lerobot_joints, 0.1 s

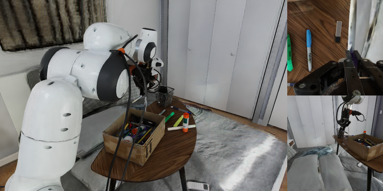R joints -7 21 25 -86 0 110 13, 658 190 154, 0 18 -98, -5 98 18, 10. Camera -52 -349 590, 71 53 -45, 58 -81 -5
{"j1.pos": -7.2, "j2.pos": 20.7, "j3.pos": 24.6, "j4.pos": -85.9, "j5.pos": 0.1, "j6.pos": 110.2, "j7.pos": 13.4, "grip.pos": 12}

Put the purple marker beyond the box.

{"j1.pos": 1.8, "j2.pos": 38.1, "j3.pos": 19.8, "j4.pos": -58.4, "j5.pos": -13.3, "j6.pos": 96.5, "j7.pos": 20.1, "grip.pos": 0}
